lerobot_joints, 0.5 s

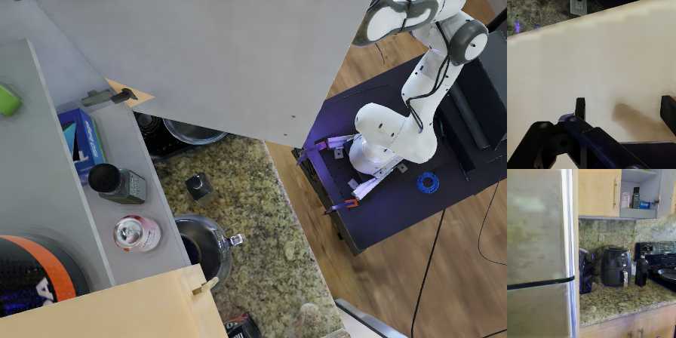R joints 34 -52 -39 -106 2 120 -37, 439 -174 638, 80 38 -46, -43 90 0, 72. Camera 540 116 1469, -8 -17 -98, -90 44 0
{"j1.pos": 33.7, "j2.pos": -51.6, "j3.pos": -38.8, "j4.pos": -106.1, "j5.pos": 1.6, "j6.pos": 119.7, "j7.pos": -36.7, "grip.pos": 82}

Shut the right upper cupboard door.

{"j1.pos": 24.8, "j2.pos": -43.5, "j3.pos": -28.4, "j4.pos": -114.3, "j5.pos": -1.4, "j6.pos": 137.1, "j7.pos": -21.6, "grip.pos": 82}
